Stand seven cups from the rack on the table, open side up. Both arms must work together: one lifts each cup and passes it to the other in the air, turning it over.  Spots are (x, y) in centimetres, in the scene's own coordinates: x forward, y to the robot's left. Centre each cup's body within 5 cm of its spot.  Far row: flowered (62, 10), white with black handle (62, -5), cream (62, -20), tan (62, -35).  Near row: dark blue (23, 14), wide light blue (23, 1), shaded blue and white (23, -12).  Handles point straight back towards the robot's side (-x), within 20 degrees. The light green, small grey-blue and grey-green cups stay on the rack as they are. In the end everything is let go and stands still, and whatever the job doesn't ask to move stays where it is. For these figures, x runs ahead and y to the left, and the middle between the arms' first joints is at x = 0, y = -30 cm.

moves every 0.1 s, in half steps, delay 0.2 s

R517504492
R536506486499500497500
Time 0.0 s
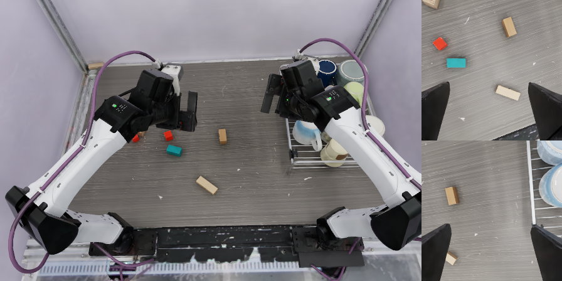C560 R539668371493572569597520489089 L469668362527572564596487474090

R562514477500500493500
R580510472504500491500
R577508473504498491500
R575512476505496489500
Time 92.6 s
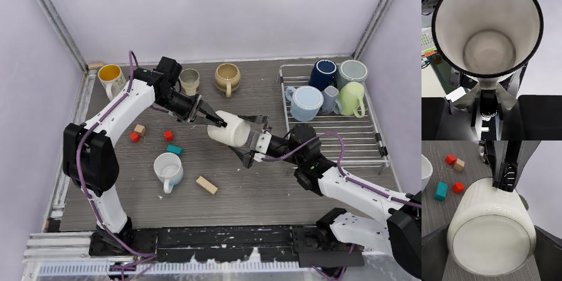C560 R506675354408503539529439574086 L498670357582555482543462582013

R503506502 L507494493502504497490
R503506502 L507496493501504496490
R503508502 L505494496
R503508502 L499494497
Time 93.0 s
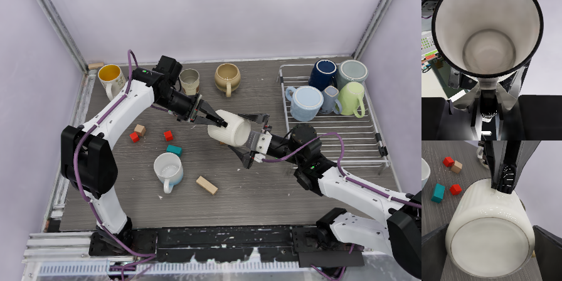C560 R506674354408502539529438572089 L499670357582556484544459580013

R503508499 L499496497
R514502490 L484502509498502499490
R527496482 L468510522
R545494484490508500500 L449518543509502508490
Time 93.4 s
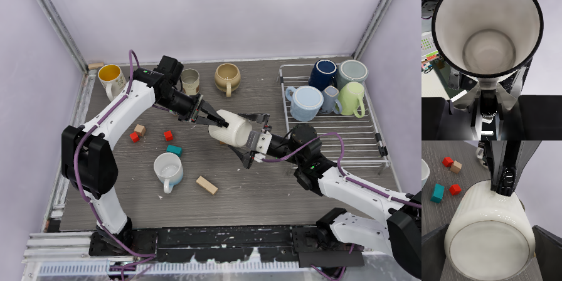C560 R506674354408502539529438572089 L499670357582555483544459580013

R559500492484516502500 L431532566518502520490
R549516502482516498500 L434540564519498522490
R548538518473522496500 L431550566526500532490
R542568527458522493500 L436538563532504534490
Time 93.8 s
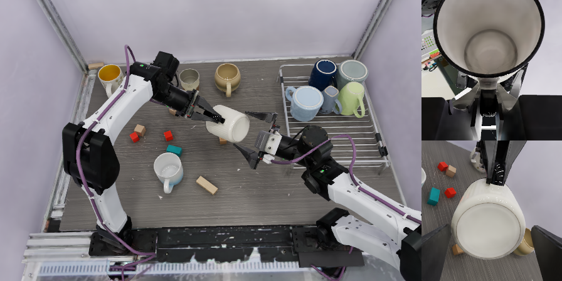C560 R513664353411494544538436567090 L494670362581557484546455577013

R550578537450528495500 L432524575543506537490
R555576540449532497500 L425524585547506537490
R555568537451532501500 L417534586545504540490
R555562537453532502500 L416540588544502542490
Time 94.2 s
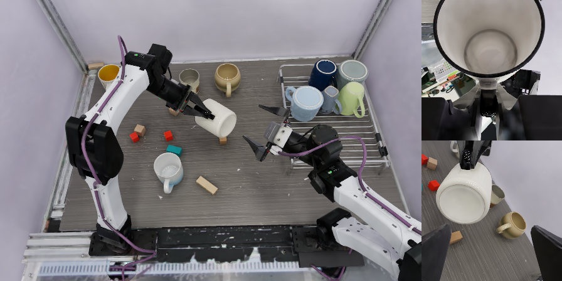C560 R520667358418498557548444568090 L487673370572569492555451567013

R556562536453532502500 L417542586543504544490
R556564536451532501500 L416540588546504543490
R556566536450532502500 L415540592548504543490
R557570534449532504500 L413540596550502544490
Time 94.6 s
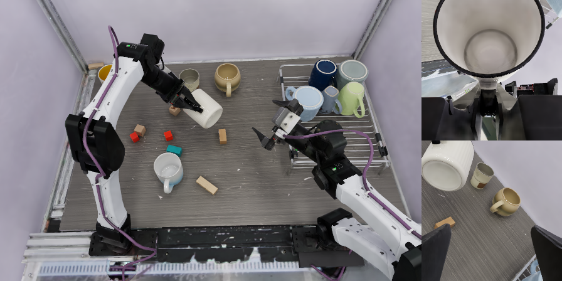C560 R528667365429503570562455564090 L478678379559581504566449555013

R558574532449532504500 L413538603554502544490
R557574529449532504500 L413538610557502544490
R557572529451532505500 L411540613557502544490
R557572529451534505500 L406544613557500544490
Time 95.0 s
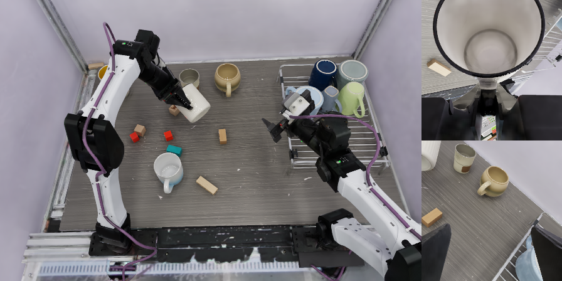C560 R537669372442510581574466558090 L469683387545587517577452542013

R559574528451534505500 L405542612558500547490
R558574525449534507500 L405536612561500546490
R559572523451534508500 L404522616566500545490
R560572522451534508500 L403510618569498545490
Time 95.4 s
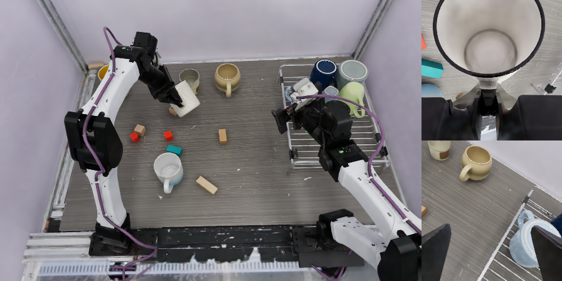C560 R545671379457520588585476547090 L461693396532590529586460531013

R560572519451534508500 L401498621573498545490
R560572519451534508500 L401486624576498545490
R559572516453534509500 L400482625579498544490
R559572513453534509500 L399480627581498545490
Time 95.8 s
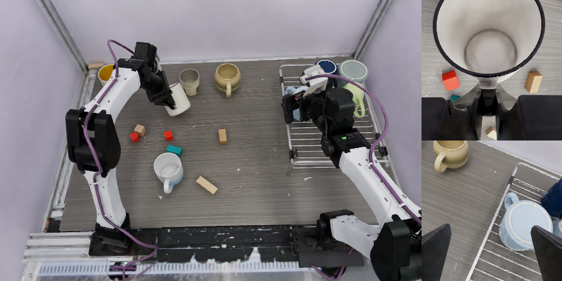C560 R555673385472530591593485533090 L452704403520588543593470519013

R560574512452534511500 L396490625578494546490
R559574509452534511500 L394498619575492546490
R540568498460524509500 L411476606565490537490
R530572491464518507500 L421472598560490533490
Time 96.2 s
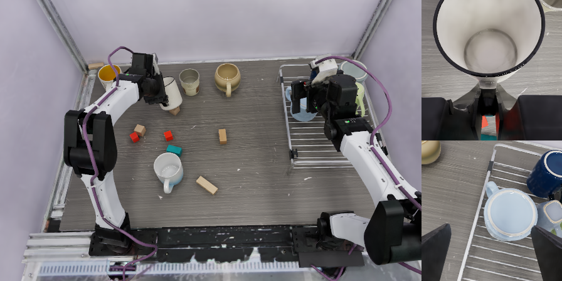C560 R564675392487541590598492517090 L444710412511577562598481506013

R522574489467514506500 L428474591555490530490
R523570491468514507500 L429482587552488526490
R522568493469514506500 L428486581549486524490
R515560486474510506500 L432478575543484519490
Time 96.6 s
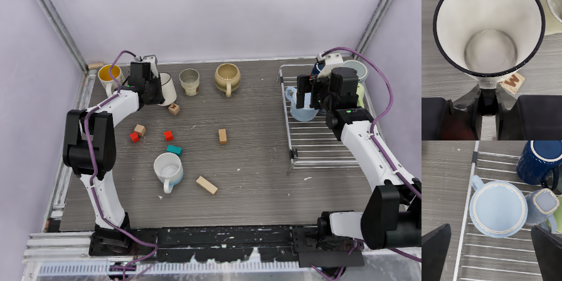C560 R568679394494548588600496509090 L440713417508568573599490499013

R507558486477506506500 L437470571539484517490
R506558485478502504500 L442466567539484514490
R503560485479502503500 L444472561534482514490
R503560485481500504500 L444478557533482513490
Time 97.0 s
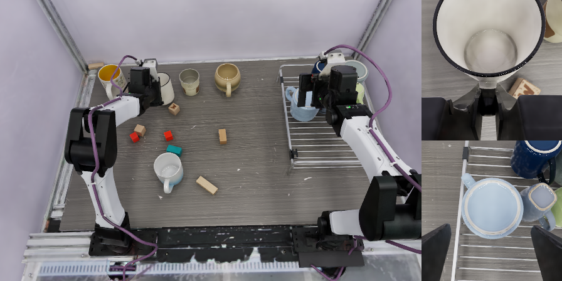C560 R570681395498551586600497504090 L438717420506564577600494497013

R502558487481500504500 L443478555531482511490
R502558487482500505500 L442480553531482511490
R502558487482500505500 L443480551528480512490
R500554486483500503500 L444478547525480510490
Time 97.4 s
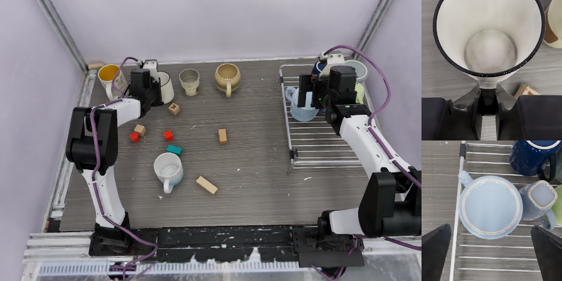C560 R570684396498552585600497504090 L437718422506560579600496496013

R500550483483500503500 L446476543523480509490
R498550482483500503500 L447476539520480509490
R498552482483498503500 L447476539520480509490
R498552482483498503500 L447474539520480509490
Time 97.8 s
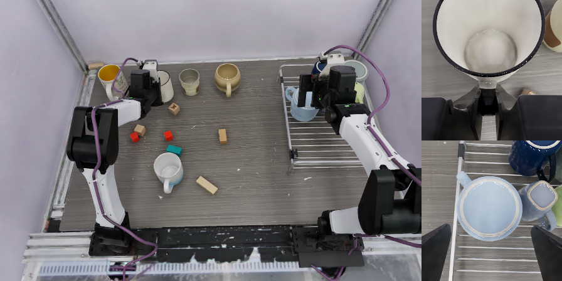C560 R571684396499552585600497503090 L437718423506559581600496496013

R496550481483498503500 L451474537520482509490
R498542482486498503500 L461474532517484507490
R497528483489498502500 L478472526517490504490
R498516489492498502500 L493470522513496502490
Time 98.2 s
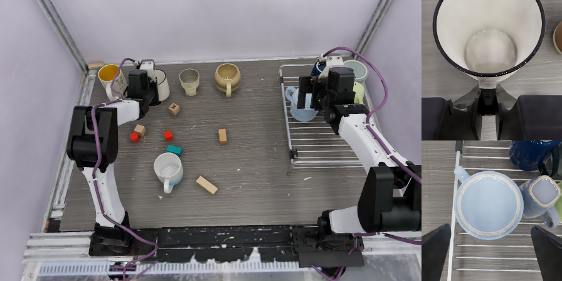C560 R571688395499556583600498502090 L431719425499557582600500502013

R496510492 L505470518513500499490
R496506495 L507474514510502500490
L508480510508502498490
L507484507
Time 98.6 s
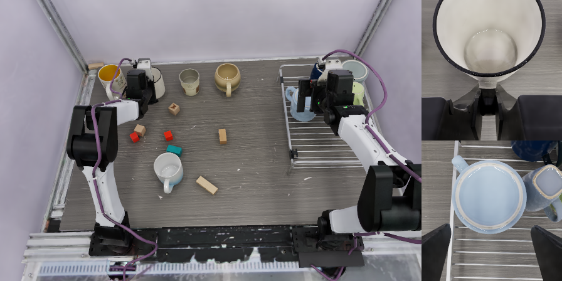C560 R571690394499558581600498503090 L429718427495553585600501505013

L507488505
L506492502
L506492502
L504492501
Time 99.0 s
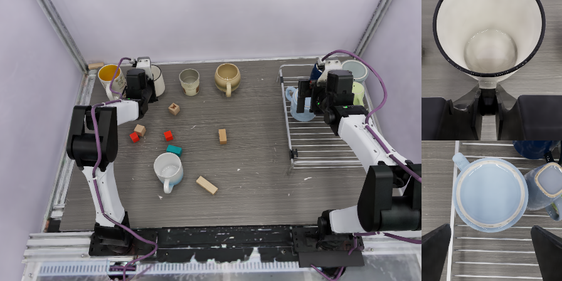C560 R571690394498559581600499503090 L429717428495552586600501505013

L502494501
L502492501
L502494501
L502494501
L500494500
L500494500
L500494500
L500494500
R501504498 L499498502
R499508497 L501502503
R498522496 L501508503
R498530499 L501514506
R499542509 L501520506
R498550521507500500500 L499528504
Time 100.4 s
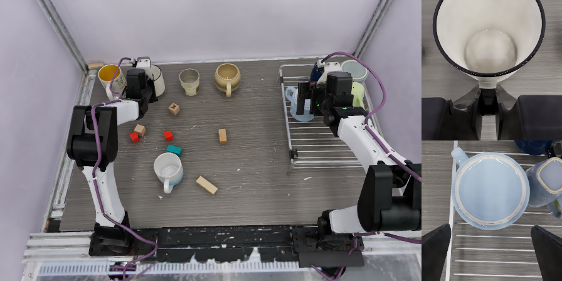C560 R571694392498561579600499503090 L429716428495551586600501505013

R497556529507500500500 L499534504
R497554532509500501500 L499540502
R497542537512500501500 L500544500
R497532537514500500500 L502546497494500501490
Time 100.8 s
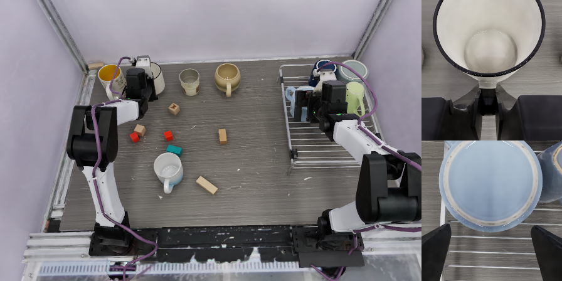C560 R571705393498563577600499504090 L429715429496549587600500505013

R499514530514500500500 L501542496493500503490
R499508526513500502500 L501540496494500501490
R499504523512500501500 L498540496493500500490
R498504521510500500500 L499540494493500500490
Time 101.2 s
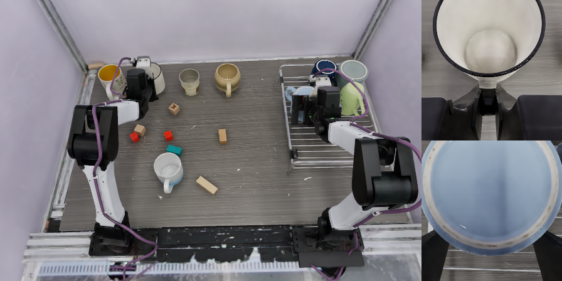C560 R570712396498562578600499504090 L429716430496548587600500505013

R499506516507500500500 L499538494492500502490
R498500518507500500500 L500526493494500501490
R499494523507500500500 L499512494
R498492525507500500500 L499506494
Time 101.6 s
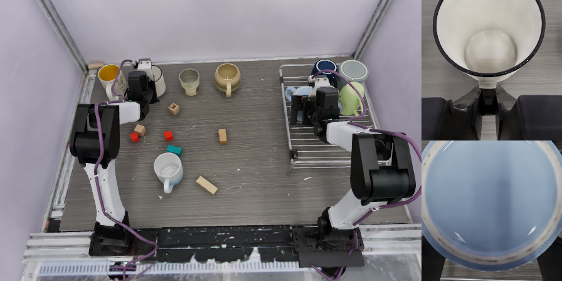C560 R570714398498561579600499503090 L429720429496550586600501505013

R497488529507500500500 L499506494
R498480535509500501500 L501506496
R499472540512500501500 L501506496
R497466539512500501500 L501506496
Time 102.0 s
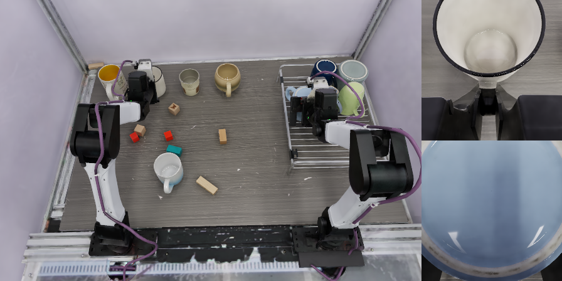C560 R570717398498563578600499504090 L429720429496550586600501505013

R499466533512500501500 L498504496
R498468528512500501500 L498506496
R498472525512500501500 L499504497
R499472523510500500500 L501504496
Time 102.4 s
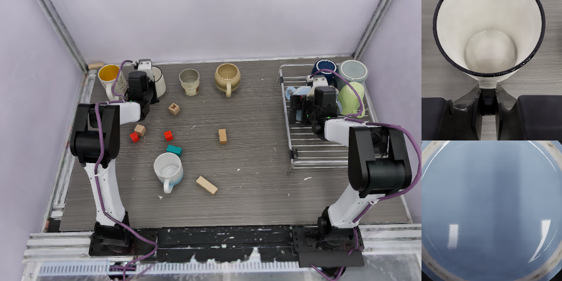C560 R570716400498562578600499504090 L429720429496550586600501505013

R499472523510500500500 L501506496
R499474523510500500500 L499504497
R499478519509500501500 L499504497
R499480516507500500500 L501504496
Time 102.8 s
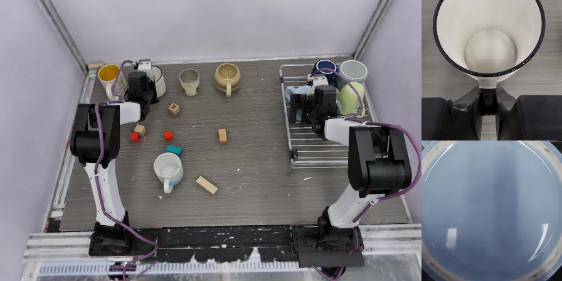C560 R570716401498561579600499503090 L429720429496550587600501505013

R498480513507500500500 L499504497
R499482512507500500500 L499504497
R500486507 L499504497
R501490506 L499504497
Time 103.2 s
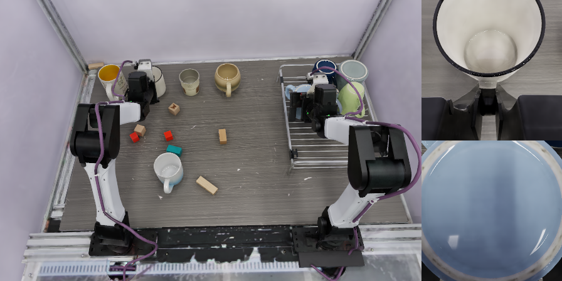C560 R570714402498560580600499504090 L429720429496550587600501505013

R501492503 L499504497
R501492503 L499504497
R501492503 L501504496
R501494503 L499504497
R499494502 L499504497
R499494502 L499504497
R499494502 L499504497
R500496500 L499504497
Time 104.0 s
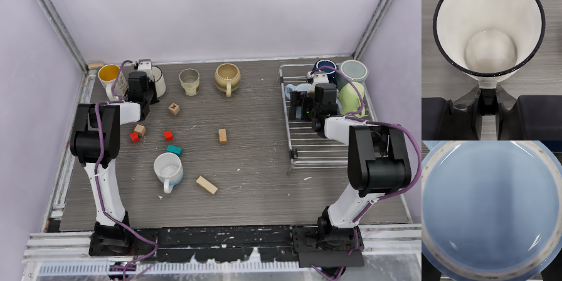C560 R570714403498559580600499504090 L429720429496550587600501505013

L499504497
L499504497
L499504497
L499504497
L499504497
L499504497
R501500498500500500460 L499504497497500501522
R501500498500500500460 L499504497497500501522
R499500497500500500460 L501504496497500501520
